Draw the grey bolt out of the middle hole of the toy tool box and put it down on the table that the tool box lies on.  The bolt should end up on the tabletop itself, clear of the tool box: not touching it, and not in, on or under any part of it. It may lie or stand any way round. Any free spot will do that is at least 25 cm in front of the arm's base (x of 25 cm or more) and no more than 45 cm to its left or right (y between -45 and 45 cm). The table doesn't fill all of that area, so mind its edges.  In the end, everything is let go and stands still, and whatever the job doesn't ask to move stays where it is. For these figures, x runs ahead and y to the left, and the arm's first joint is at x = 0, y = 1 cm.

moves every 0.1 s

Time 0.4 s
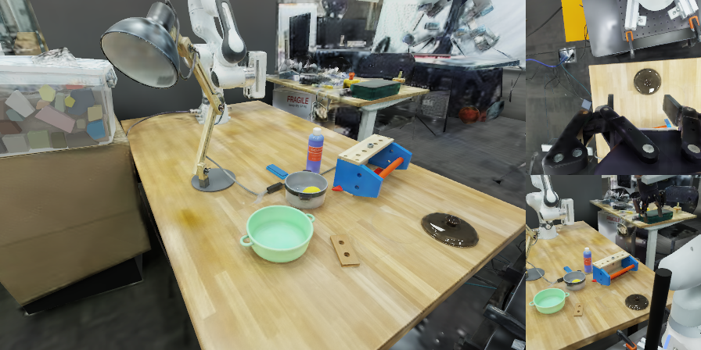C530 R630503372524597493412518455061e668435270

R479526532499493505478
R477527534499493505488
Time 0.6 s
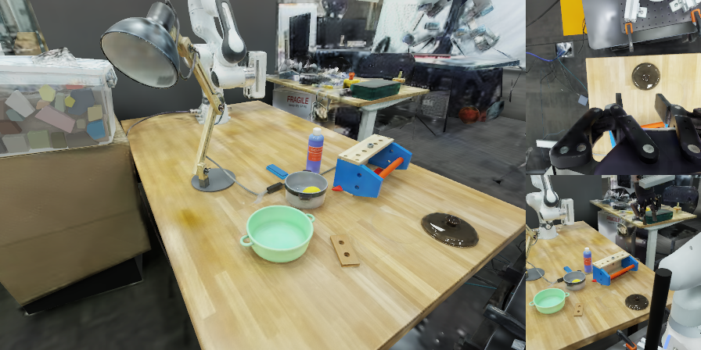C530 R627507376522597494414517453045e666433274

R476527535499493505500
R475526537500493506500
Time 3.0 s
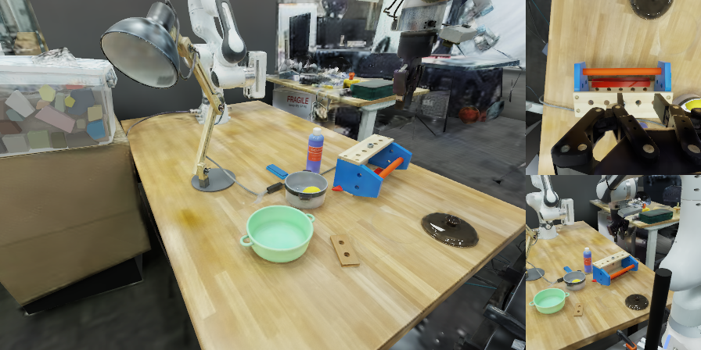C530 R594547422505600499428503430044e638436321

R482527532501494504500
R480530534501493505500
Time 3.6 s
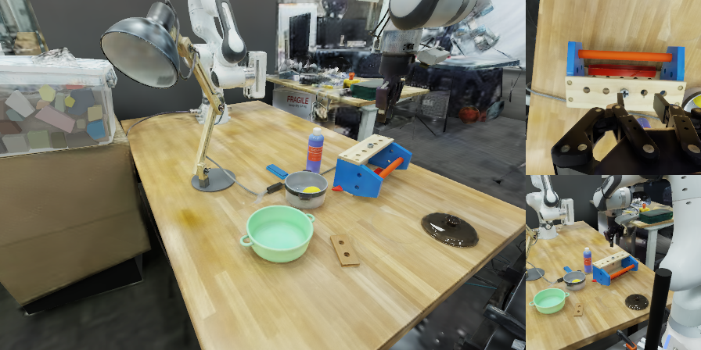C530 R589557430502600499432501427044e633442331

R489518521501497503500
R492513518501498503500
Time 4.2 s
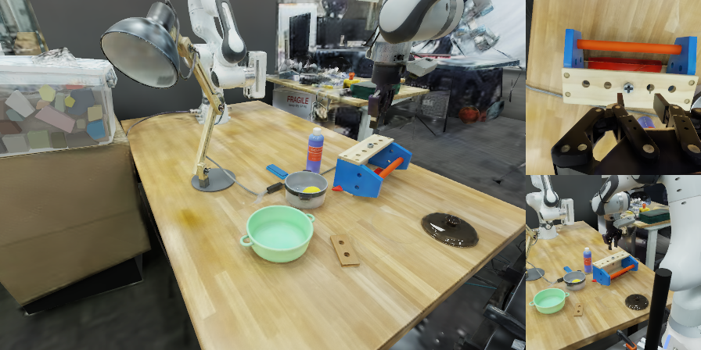C530 R586564434502600500433501426044e629446336

R494508512
R494509512
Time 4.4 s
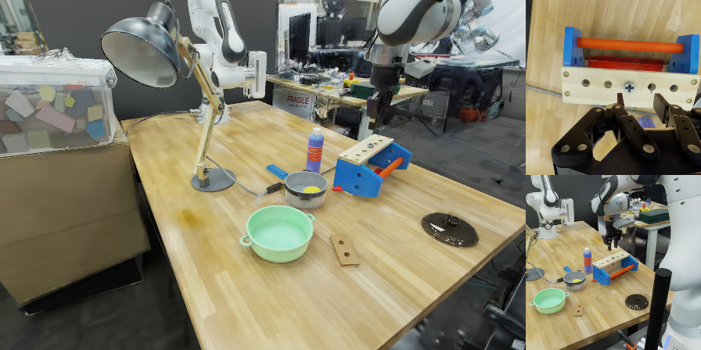C530 R585565435502600500433501426044e629447337

R495507511
R495505510
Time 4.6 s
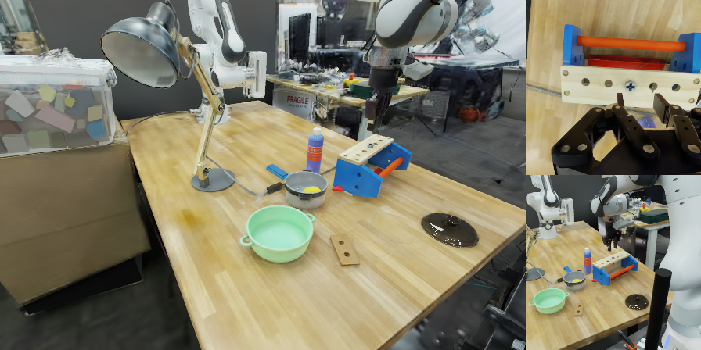C530 R585566435502600500433501426044e628448338

R496502508
R497500507
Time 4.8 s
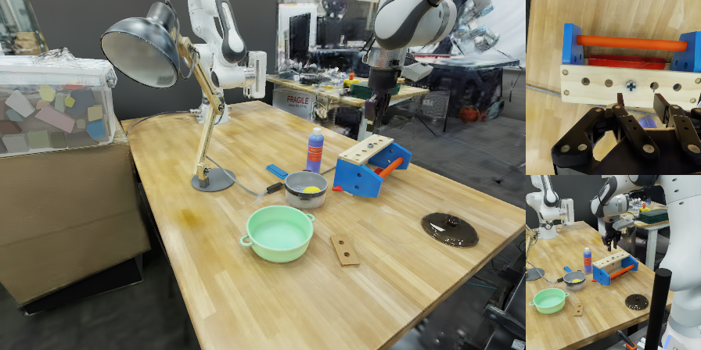C530 R585567436502600500433502426044e628448338

R497500507
R497500506
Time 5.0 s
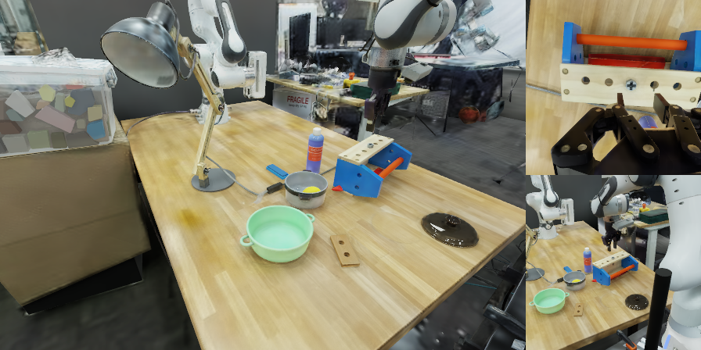C530 R585566436502600500433501426044e628448338

R498500505
R499501504
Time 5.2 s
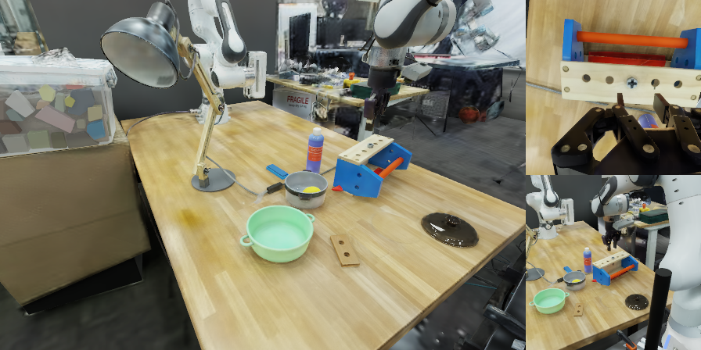C530 R584566437501600500434501425044e628448339

R499501502
hold
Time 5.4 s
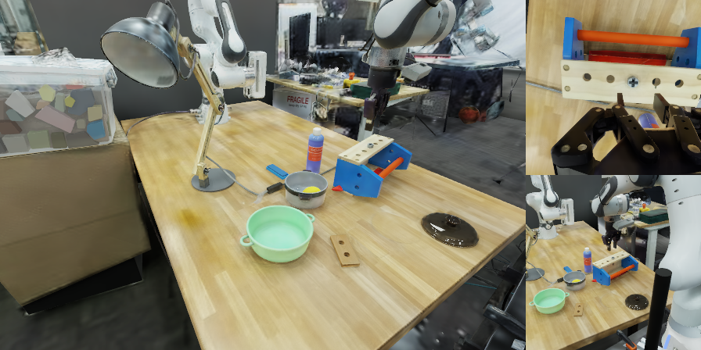C530 R584567438500600500434500425044e628449339

hold
hold
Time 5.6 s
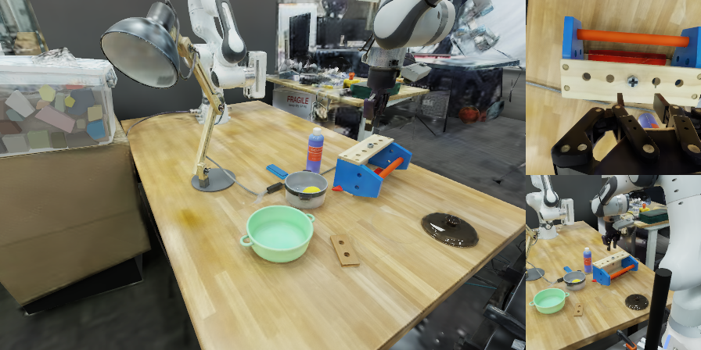C530 R584567438500600500434500425044e628449339

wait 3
R503510497
R504519495
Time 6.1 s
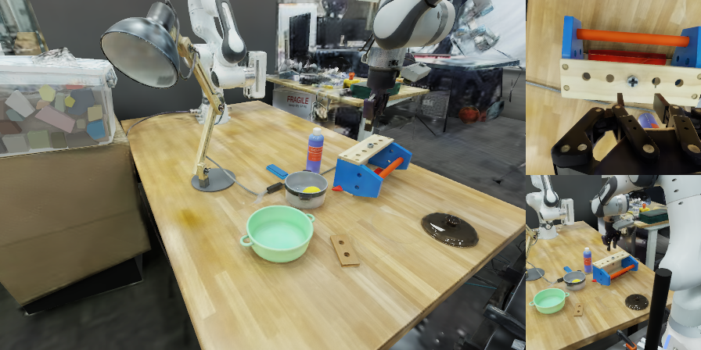C530 R584567438500600500434500425044e628449339

R506525493
R506522493
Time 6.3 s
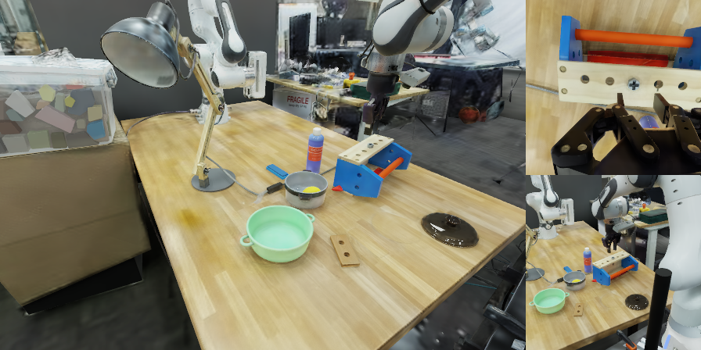C530 R584571437500600500434500425044e628450340

R505520494
R504516495
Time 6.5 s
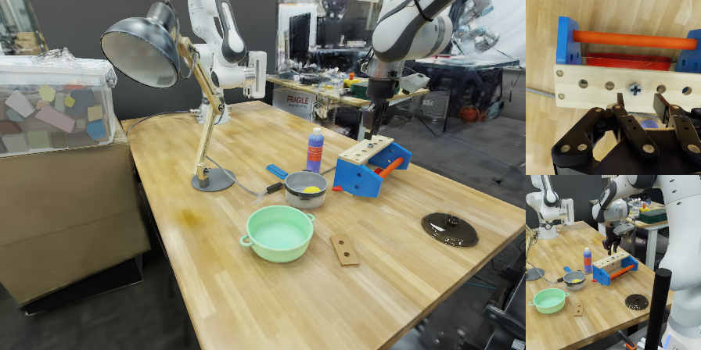C530 R585574437500600500434500425044e627451341

R503514495
R503513495
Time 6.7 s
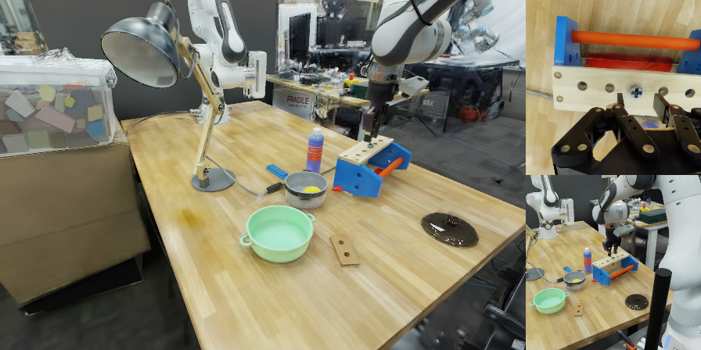C530 R585576437501600500434500425044e627451342

R503512495
R502509495
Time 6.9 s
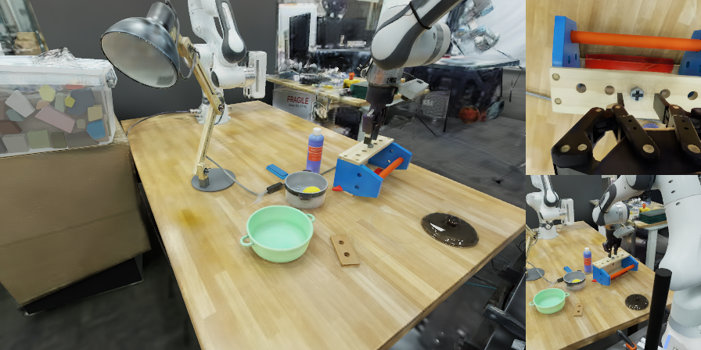C530 R585578437501600500434501425044e627452342

R502508496
R502509496
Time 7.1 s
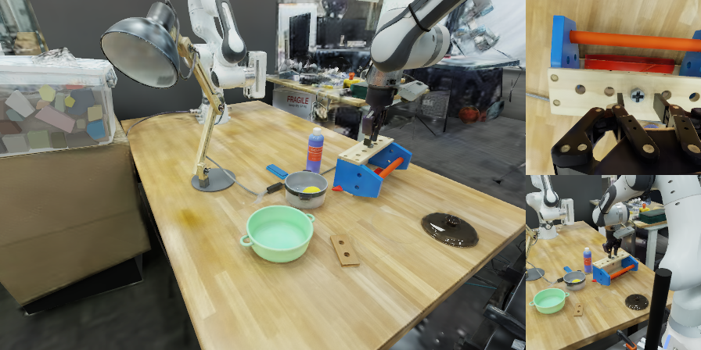C530 R585579437501600500434501425044e626452343

R502509496
R502507496
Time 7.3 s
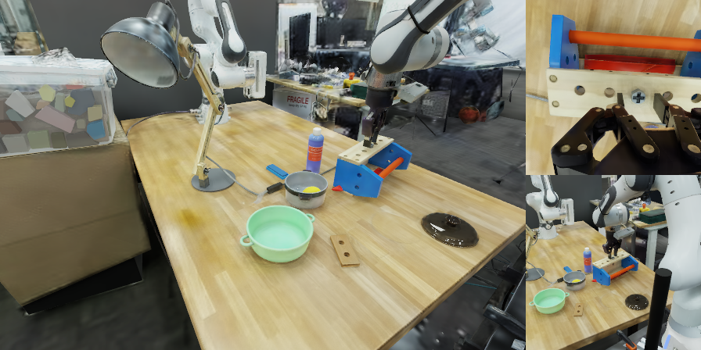C530 R585579437501600500434501425044e626453343

R502505495
R502502495
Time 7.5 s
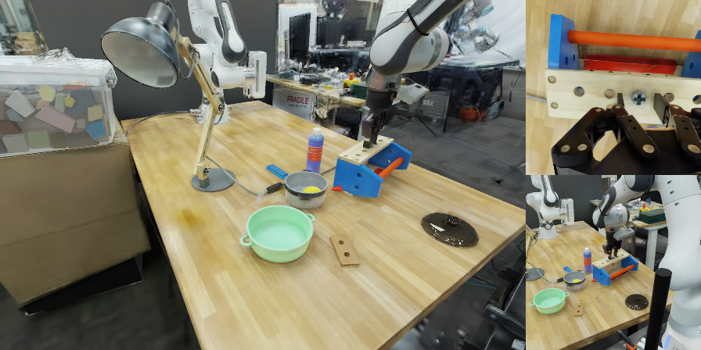C530 R585580437501600500434501425044e626453343

R502501495
R502500496
R502500496
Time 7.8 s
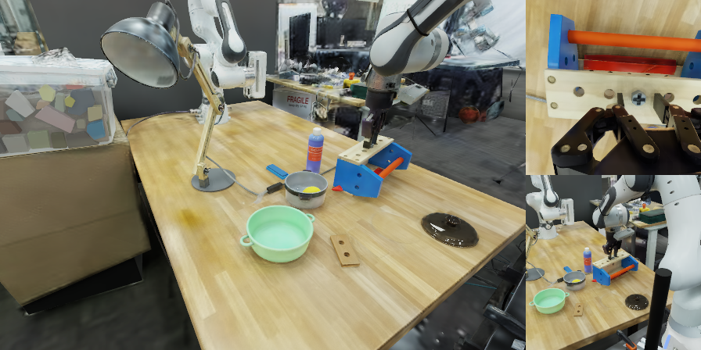C530 R585581437501600500434501425044e626453343

R502500496
R501500496
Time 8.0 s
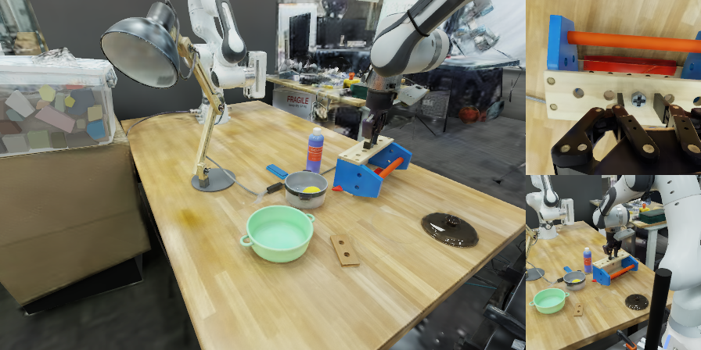C530 R586581436500600500434500425044e626453343

R501499497
R500497497
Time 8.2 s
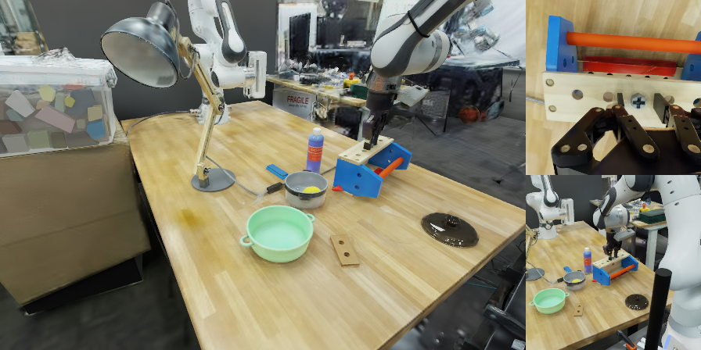C530 R586582436500600500434500425044e626453343

R500497498
R501496498
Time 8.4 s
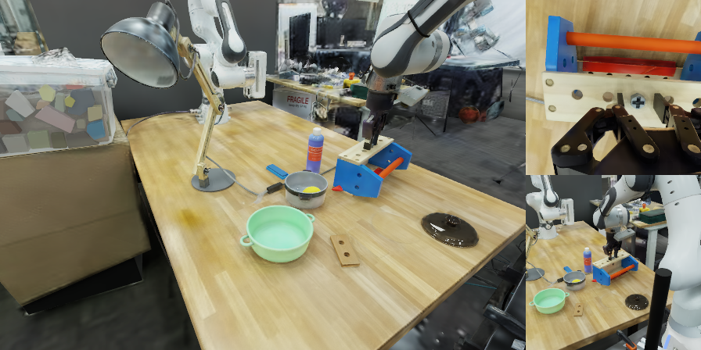C530 R586581436500600500434500425044e626453343

R501497499
R501498499
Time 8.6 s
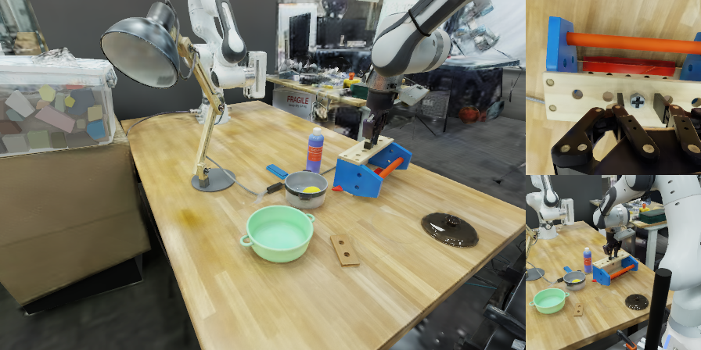C530 R586581436500600500434500425044e626453343

hold
hold
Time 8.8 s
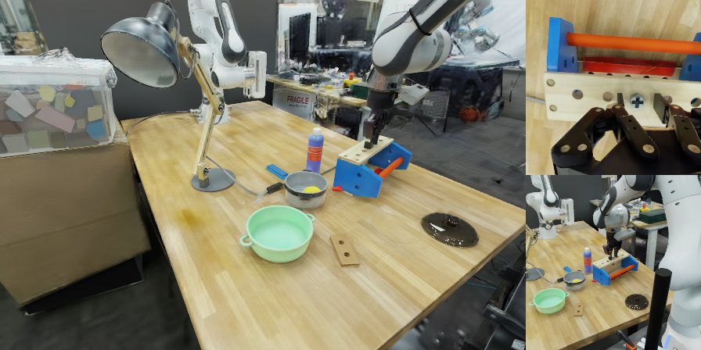C530 R586581436500600500434500425044e627452343

hold
R500500500499500500460
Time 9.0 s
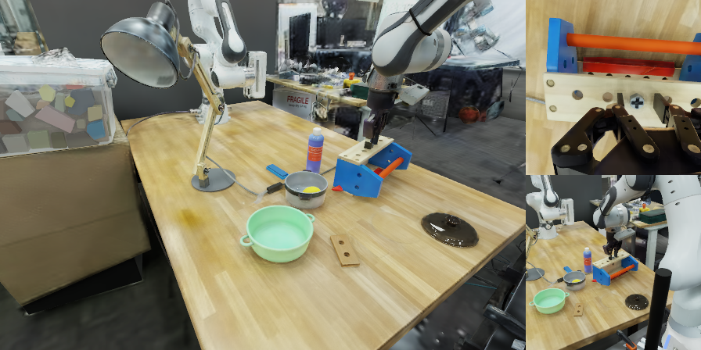C530 R586581436500600500434500425044e627452343

R500500500499500500460
R500500500499500500460
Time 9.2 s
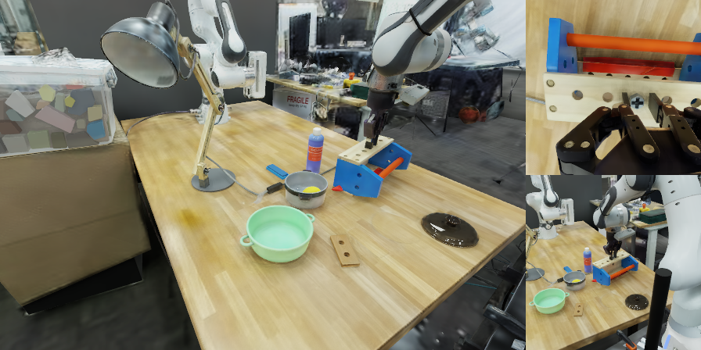C530 R586581436500600500434500425031e627452343

R500500500499500500469
R499500500499500500478
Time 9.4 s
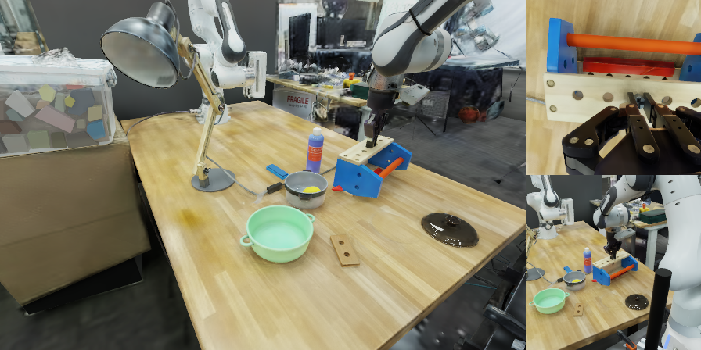C530 R586581436500600500434500425017e627452343

R499500500500500500484
R500500500500500500484
R500500500500500500484
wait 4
R500497500
R500493499
R501488499
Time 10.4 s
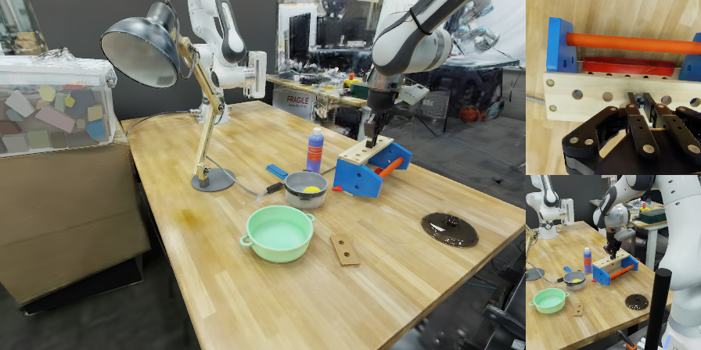C530 R586580436500600500434500425017e627452343

R501483498
R501479498
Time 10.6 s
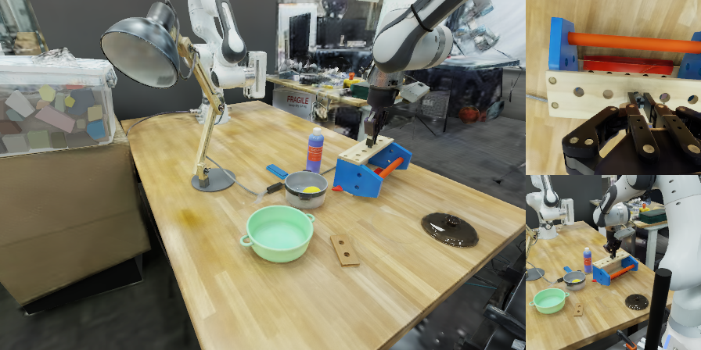C530 R585578436499600500434500425016e627451342

R502477498
R502476498
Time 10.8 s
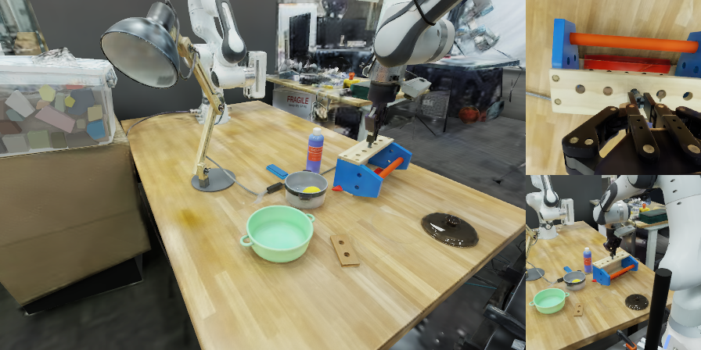C530 R585575436499600500434500425016e628450341

R502475498
R502470498
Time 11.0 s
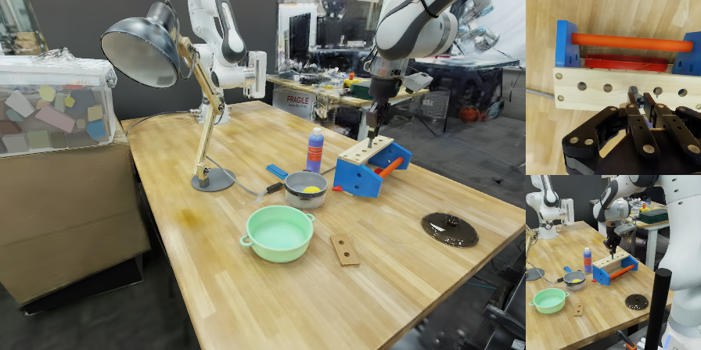C530 R585571435499600500434499425016e629449339

R502465499
R502472500
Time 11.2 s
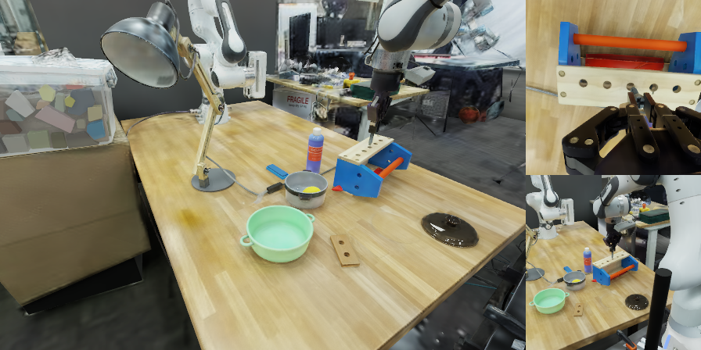C530 R585568435499600500434499425016e629448338

R503482500
R503492500
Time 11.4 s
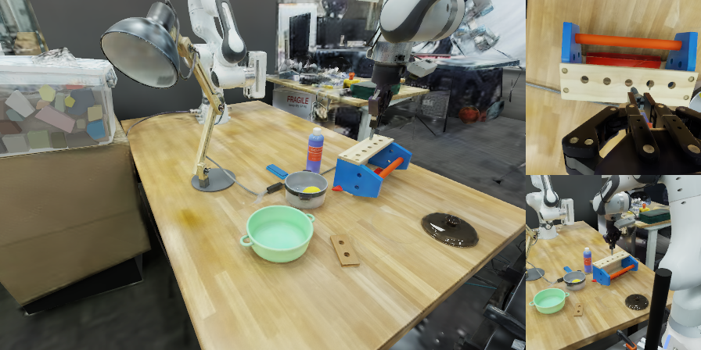C530 R585564435498600500434499425017e630446336

R504499501
R504502501
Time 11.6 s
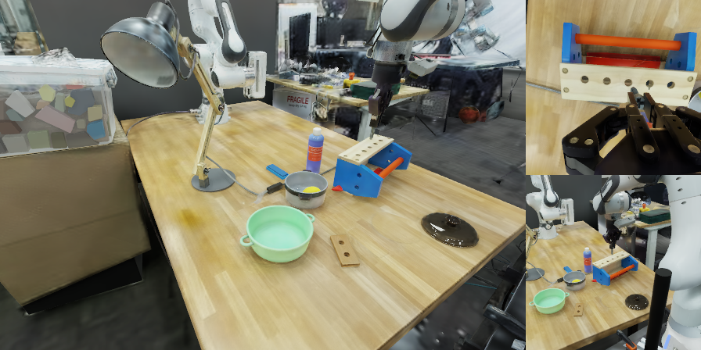C530 R585563435498600500434499425017e631446336

R504502501
R503501502
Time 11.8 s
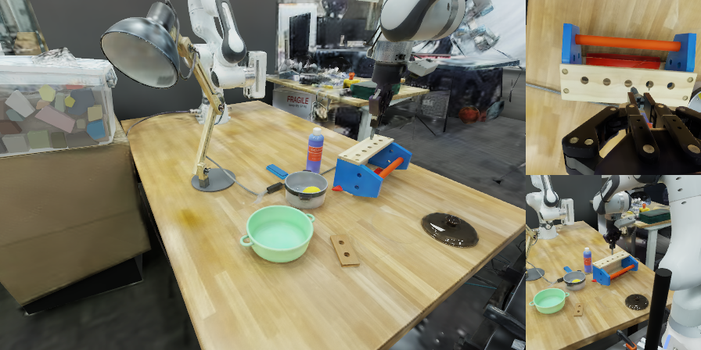C530 R585563435498600500434499425017e631446336

R503501502
R502501502
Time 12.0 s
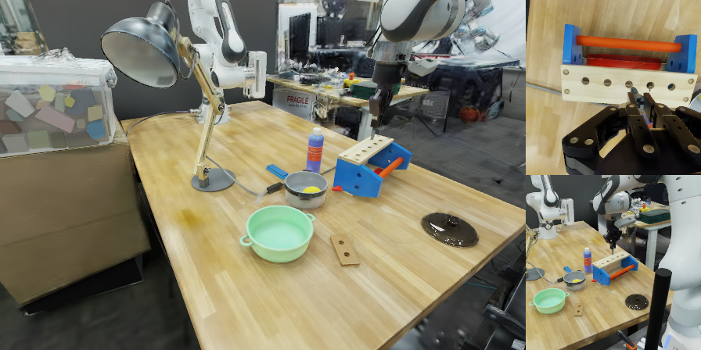C530 R586563435499600500434499425017e631446336

R501501502
R500501502
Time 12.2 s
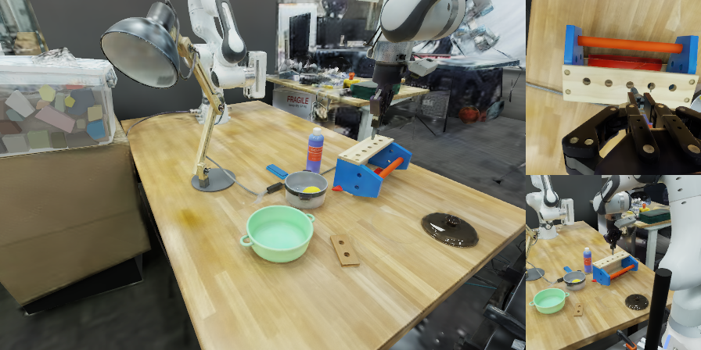C530 R586563435499600500434500424017e631446336

hold
R499501501
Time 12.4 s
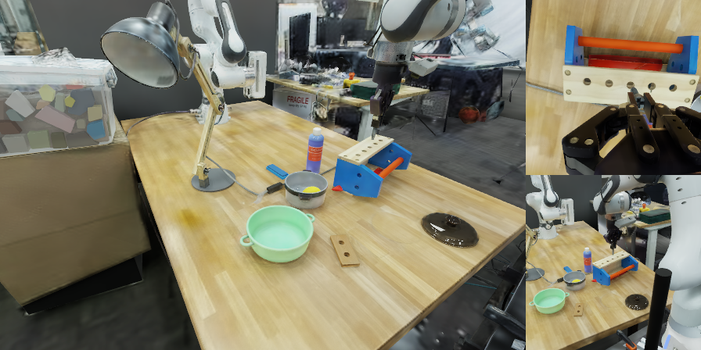C530 R586563435500600500434500425017e631446336

R499501501
R498501501
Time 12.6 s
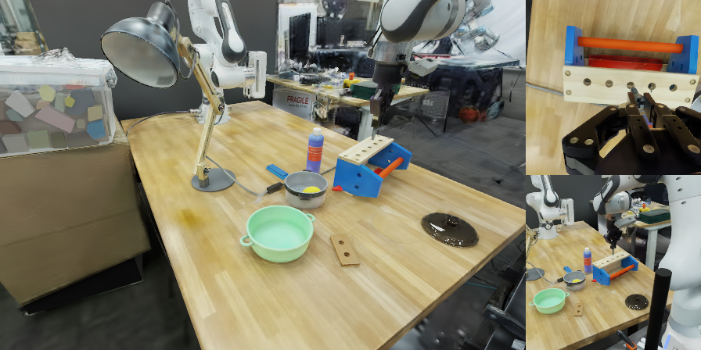C530 R586563435500600500434500425017e631446336

R498501501
hold
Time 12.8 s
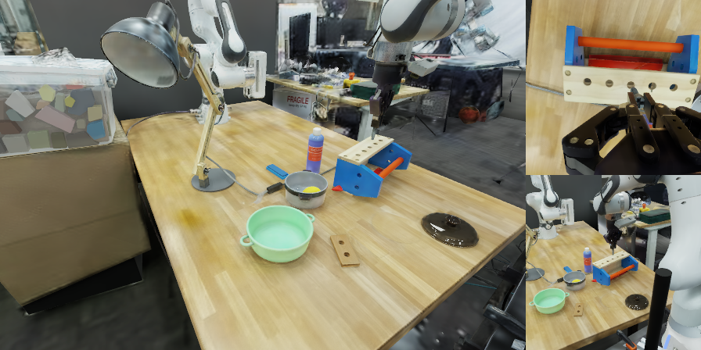C530 R586564435500600500434500425017e631446336

hold
hold
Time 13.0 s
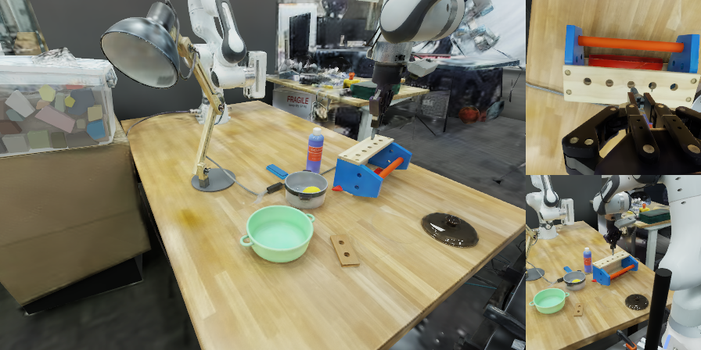C530 R586564435500600500434500425017e630446337

hold
hold
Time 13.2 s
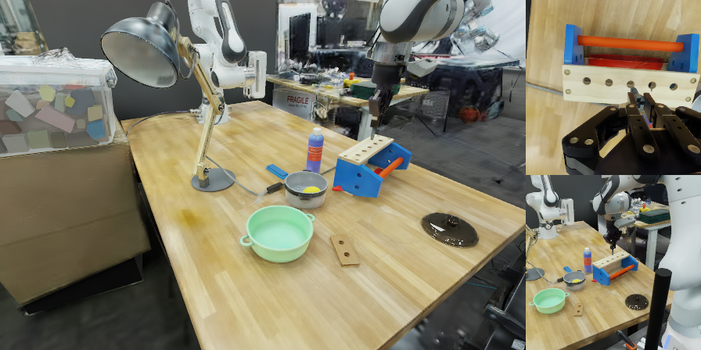C530 R586564435500600500434500425017e630446337

hold
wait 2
R514499494
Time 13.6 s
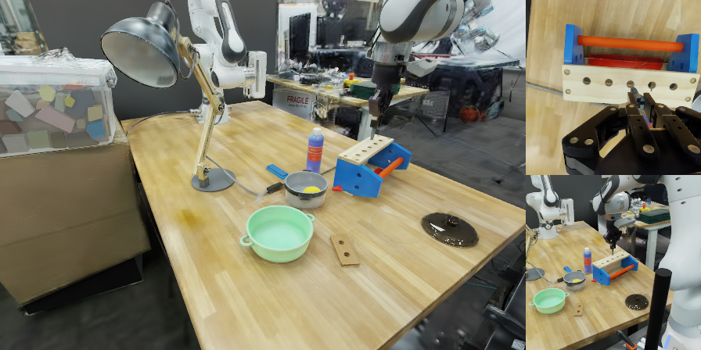C530 R586564435500600500434500425017e630446337

R527499487
R539499480
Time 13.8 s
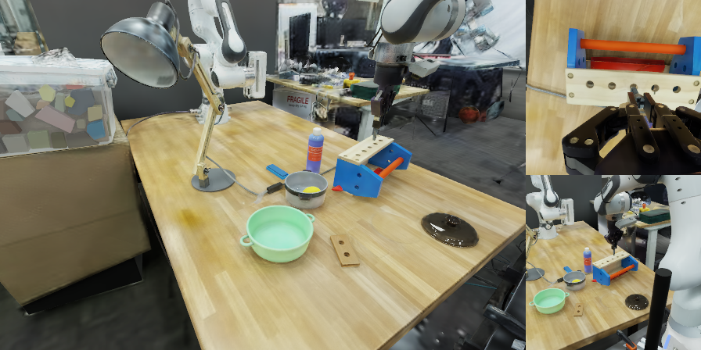C530 R588564435500600500433500426017e630446337

R546498473
R549495469
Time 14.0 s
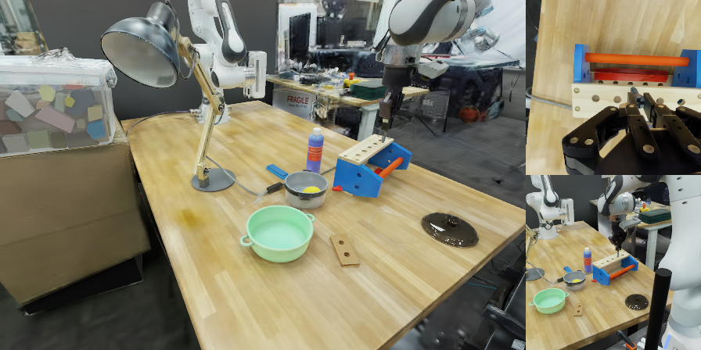C530 R594565433502600498432500427017e632445335

R538494474502498502490
R537494474502497503490
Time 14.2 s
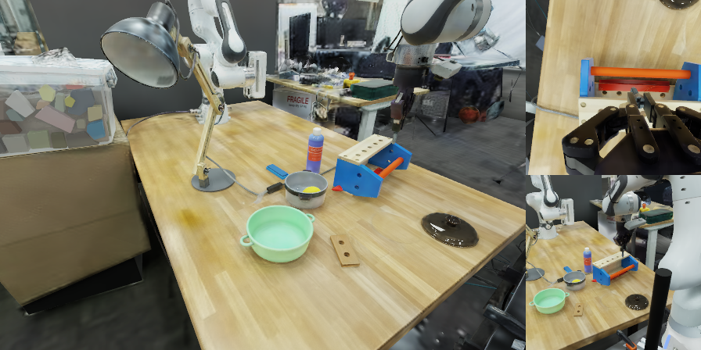C530 R602565430502600497432500427017e635442332

R537494473503497503490
R542495472503497503490
